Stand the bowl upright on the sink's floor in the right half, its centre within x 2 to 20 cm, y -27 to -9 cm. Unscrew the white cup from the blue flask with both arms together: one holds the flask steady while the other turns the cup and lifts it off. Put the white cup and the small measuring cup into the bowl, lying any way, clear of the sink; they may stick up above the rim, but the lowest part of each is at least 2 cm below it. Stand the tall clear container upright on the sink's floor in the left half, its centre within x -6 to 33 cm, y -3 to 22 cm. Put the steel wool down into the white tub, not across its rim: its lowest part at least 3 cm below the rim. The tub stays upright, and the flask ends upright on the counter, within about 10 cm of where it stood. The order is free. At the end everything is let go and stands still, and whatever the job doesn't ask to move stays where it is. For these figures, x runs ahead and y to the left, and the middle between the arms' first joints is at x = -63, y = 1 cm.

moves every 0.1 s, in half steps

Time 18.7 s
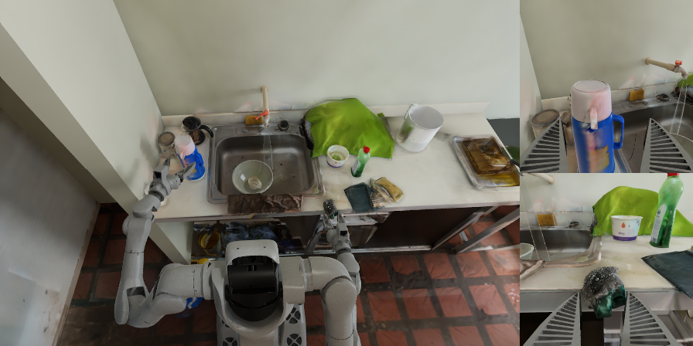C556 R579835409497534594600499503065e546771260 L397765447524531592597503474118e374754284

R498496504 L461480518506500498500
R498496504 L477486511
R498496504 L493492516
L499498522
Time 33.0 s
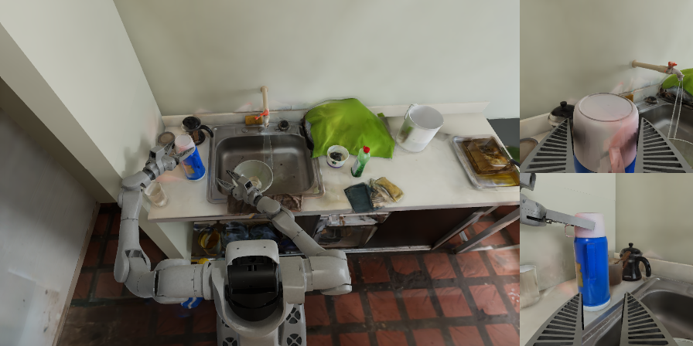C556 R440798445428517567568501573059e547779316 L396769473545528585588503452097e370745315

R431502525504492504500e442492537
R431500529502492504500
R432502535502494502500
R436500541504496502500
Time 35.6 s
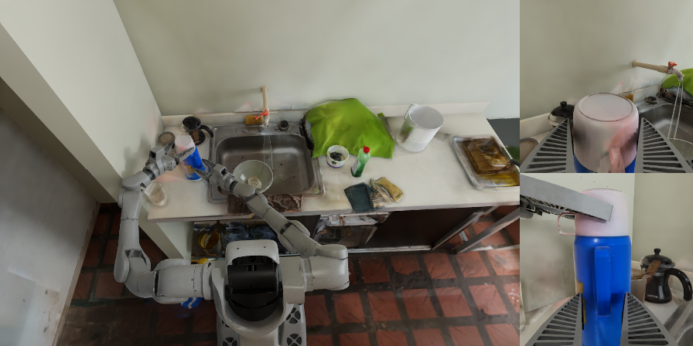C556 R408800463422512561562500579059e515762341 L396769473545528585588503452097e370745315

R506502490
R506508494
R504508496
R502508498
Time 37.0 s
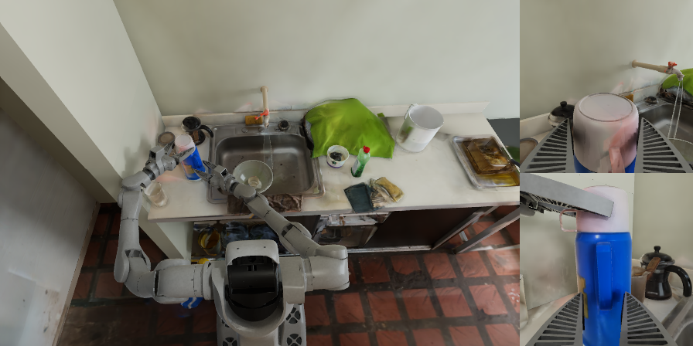C556 R409802462422513561562500579054e516764340 L396769473545528585588503452097e370745315

R500494502500500500486
R500494500500500500486
R502500500500500500486
R502506500500500500486
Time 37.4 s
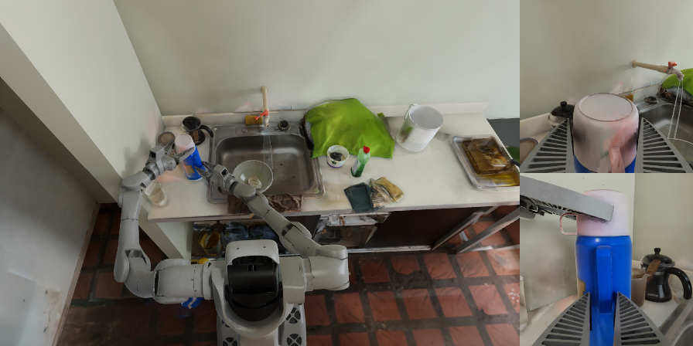C556 R409801462422513561562500579031e516764340 L396769473545528585588503452097e370745315

R500502500500500500486
R498498500500500500486
R498496500500500500487
R498496498500498500489
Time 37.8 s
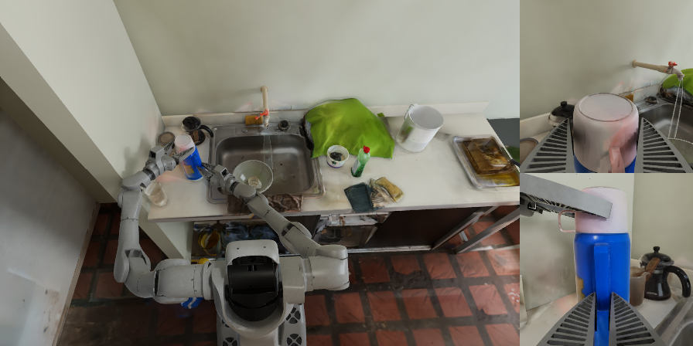C556 R409801462422513562562500578019e516764340 L396769473545528585588503452097e370745314

R498496498500498500493
R498496498502500500493
R498496498502500500493 L502500502500490500490
R498496498 L500500502500480500490
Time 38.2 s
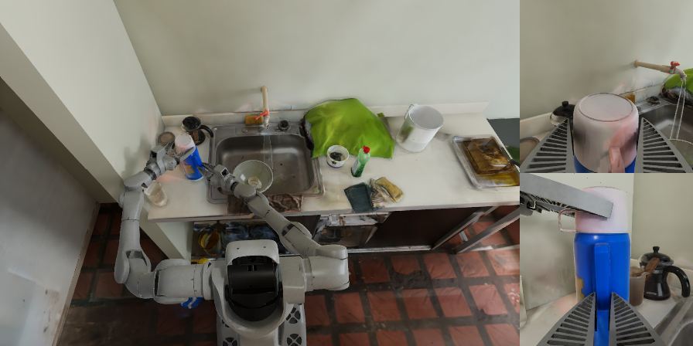C556 R409801463422513562562500578019e517764340 L396768474542528587590504456097e370746313

R496496498 L500502500500470498490
R496498496 L500504498500466498490
R496498496 L500504496500464498490
R496500496 L502504496500464498490
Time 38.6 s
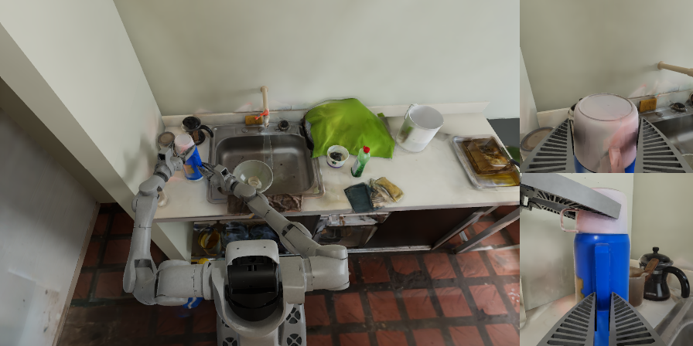C556 R409801463423513562562500578019e517764340 L396768474520528594598504478097e376755308

R496500496 L502504496500462498490
R496500496 L504502498500464498490
R496500496 L504502498500464498490
R498500498 L504504498498464498490
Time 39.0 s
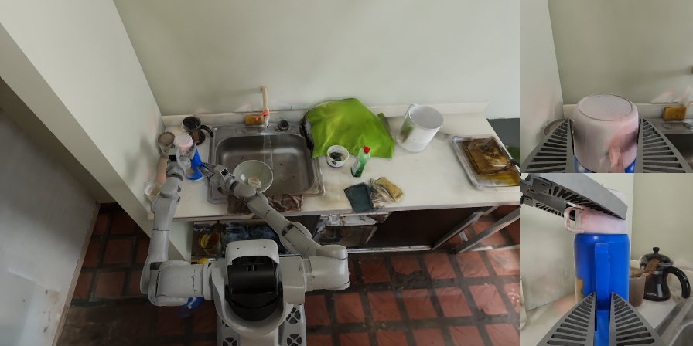C556 R409801463422513562562500578019e517764340 L395768474494527596600504505097e386765310

L504504498498464498490
L506502498500464498490
L506502498500464498490
L506504500498466496490
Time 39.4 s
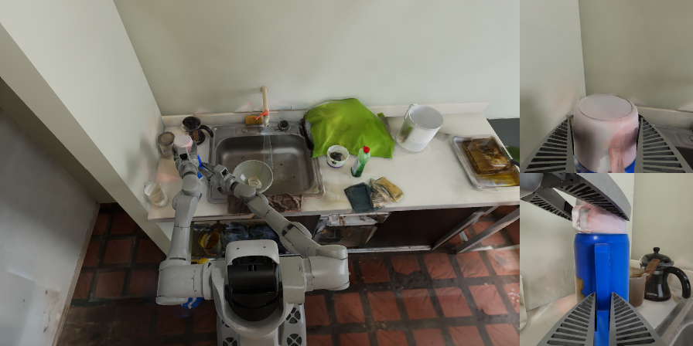C556 R409801462422513562562500578019e517764340 L395768474469527591595504531097e401771317

L506504502498466496490
L506502502500466498490
Re510500506 L506504502500470498490
Re510500506 L506504502500474496490e584502536
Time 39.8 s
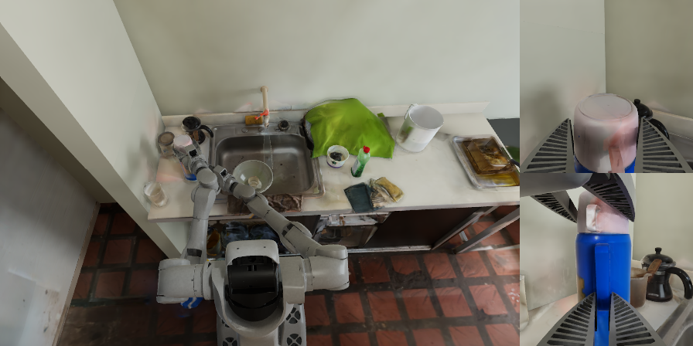C556 R408801461422513561562499579019e517764340 L394768474449527582585505552096e415772327

R504500504 L510504502500478496490e585500530
R504500504 L512506503500480496490
R504500504 L512504503500482496490
R504500504 L510504504500484496490
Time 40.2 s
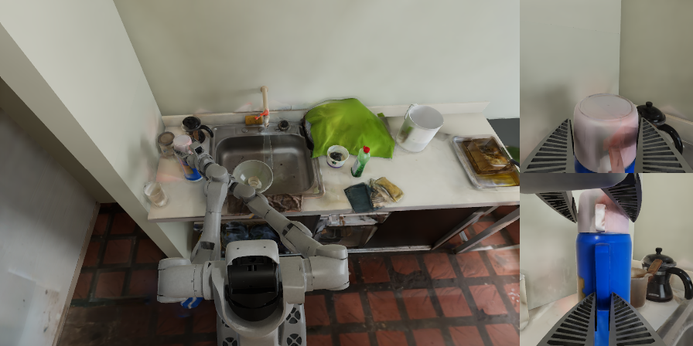C556 R408801461422513561561499579019e518764341 L394768473437527573576504564096e427771333

R504498504 L510504504500486496490e553486523
R502498502 L510504504500488498490e553486521
L512504503500488496490
L510504502500486496490
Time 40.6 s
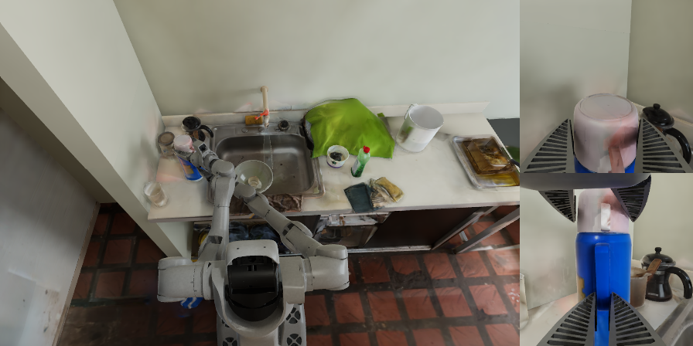C556 R409801462422513561562499579019e518764341 L394768473430527566569504572096e435768337

L506498504500492496490
L506494504
L504492502
L504494502e516498499
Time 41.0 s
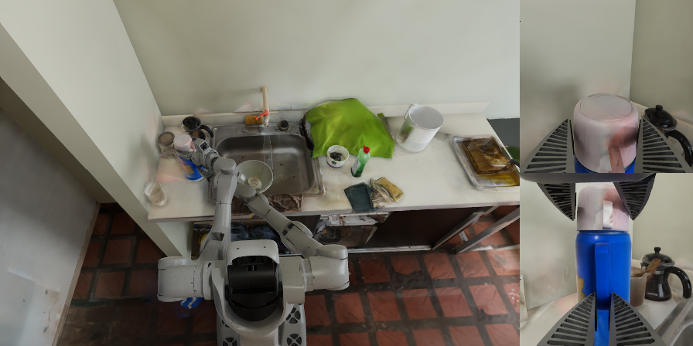C556 R409801462422513561562499579019e518764341 L394767474429527564568504573096e437767339

L504498502e516500499
L506500500
L506502502
L506502502
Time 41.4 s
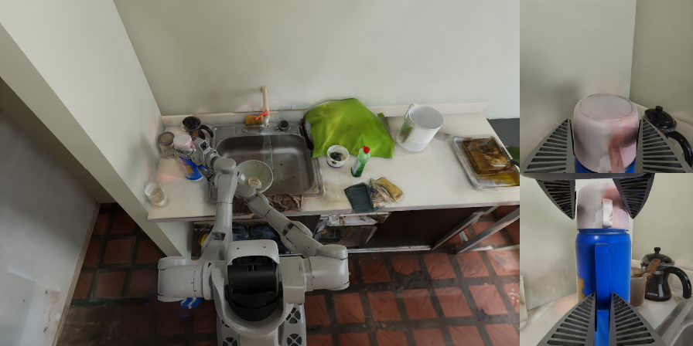C556 R409801462422513561562499579019e518764341 L394767474429527564568503574096e438767339

L504502500
L504502500
L504502502
L502496502
L502488500
L502468500
L502452502
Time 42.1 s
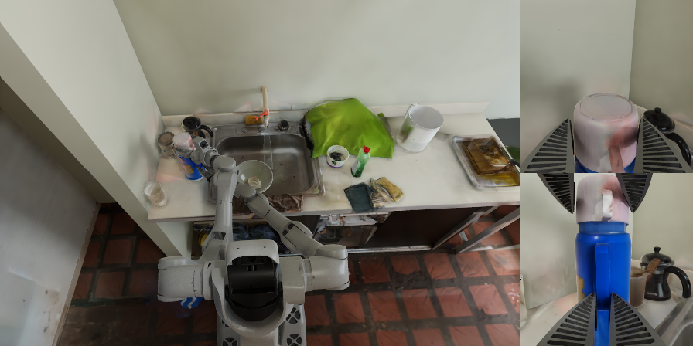C556 R409801462422513562562499578019e518764341 L394763474429528565568503573096e439766340

L502444502
L502442502
L502464500
L500484500
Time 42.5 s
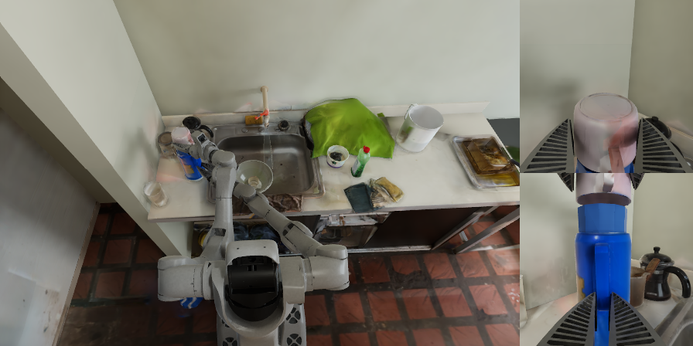C556 R409801462422513562562499578019e518764341 L395755474429528565568503573096e440764342

L498496498
L498496498
L498496498
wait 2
R500500500500500500527
R500500500500500500527
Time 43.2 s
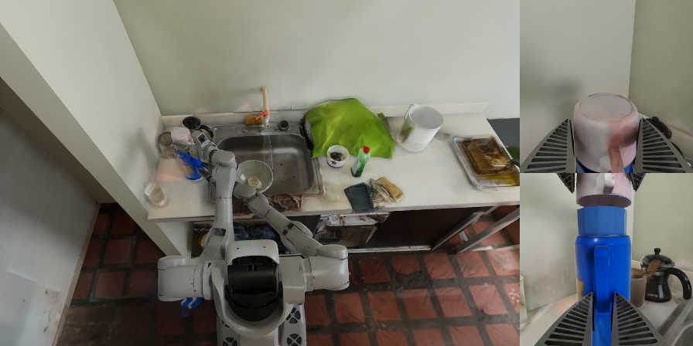C556 R409800462422512561562499579034e518764341 L395755474429528565568503573096e440764342

R502504500498500500518
R502506502
R504508502
R504508502
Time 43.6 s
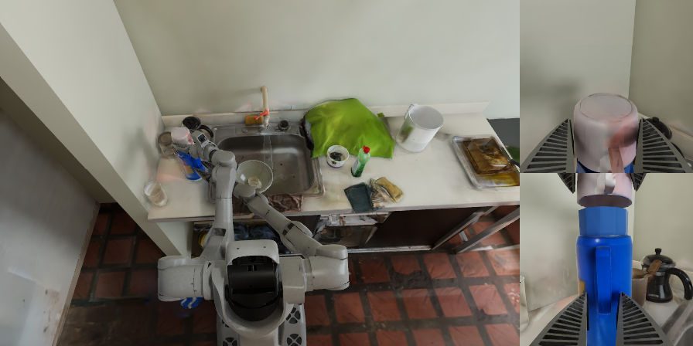C556 R408800462422512561562500579043e518765340 L395755474429528565568503573096e440764342

R504504502
R525498485 L530500501498508500490
R546492468 L558500505496516500490
R560500457 L572508506496520498490
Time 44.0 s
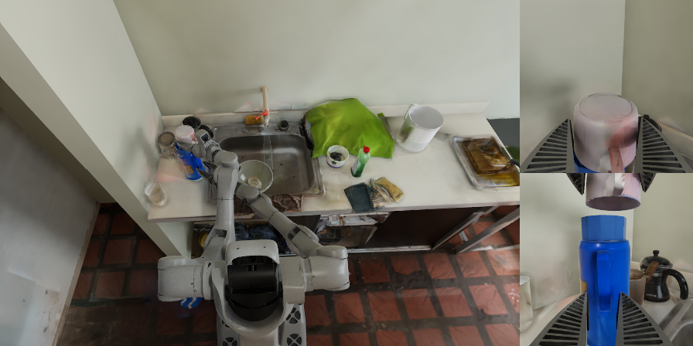C556 R413798458422512561561500579043e525769336 L402753474433528569573504569096e441764341

R562504457 L572512504496520496490
R566504459 L576512504494522496490
R566504463498502500500 L576512504494522496490
R568508467496504498500 L576512504496522496490
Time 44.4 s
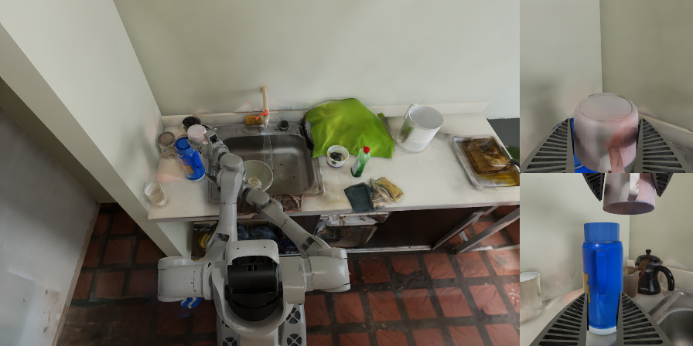C556 R426797451422513562562500578043e539776328 L416753475444531577582504558096e443766339

R570508469494506498500 L576512504496522496490
R571510475494506498500 L576512502496520498490
R569512477492506500500 L574510504496520498490
R571514485492508500500e534508460 L576512504494522496490
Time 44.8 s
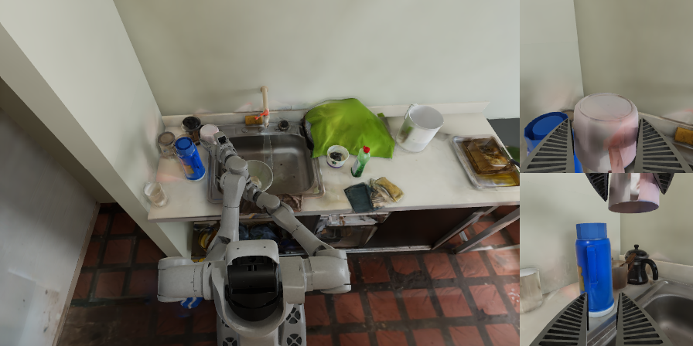C556 R440797447425515565566503575043e549778320 L431754476456533583589505546096e444766337

R571516487492508498500e530508459 L576510504494522496490
R569520487490508498500 L578516504494522496490
R569518491490508498500 L576520502494522496490
R570518495490508498500 L574530502492524498490
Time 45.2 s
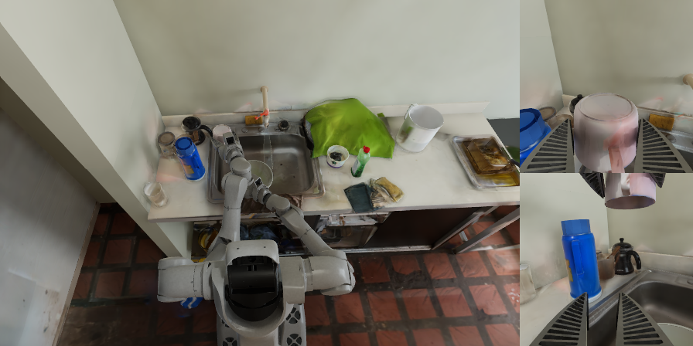C556 R454799446429520568570507571043e555779314 L446756476469537588595504532096e444766337

R570516495490508498500 L570536501492524498490
R570516495488510497500 L564546501490522498490
R570518495490510498500 L560550499488522497490
R568518495490508498500 L554560499488522497490e464504506
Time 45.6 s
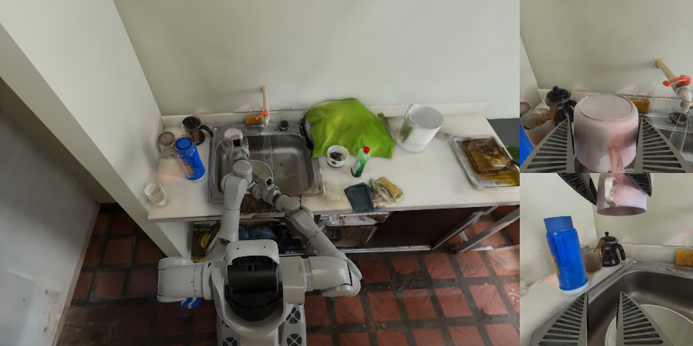C556 R468801447434526571575511566043e560778310 L459764477484544589599504516096e442767337

R570518495490508498500 L546564498488520499490e456504506
R570516495490510498500e515498475 L526566499488516501490
R570518495490510498500e513498475 L526570499486516499490
R565518491488508499500 L526574497486516499490
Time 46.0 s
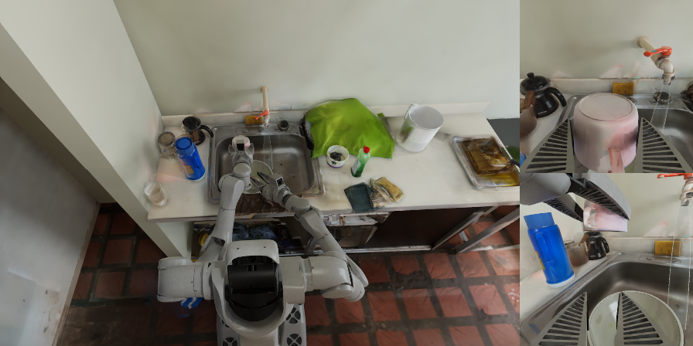C556 R483804447439531573579515559043e565777307 L466777476494551586600504504096e435768338

R566516493488508499500 L522574497488516499490e458500506
R568516495490508498500 L518576497488516499490e454498508
R568516495490510498500 L510572500488514501490
R568516495490510498500 L516572501488514499490
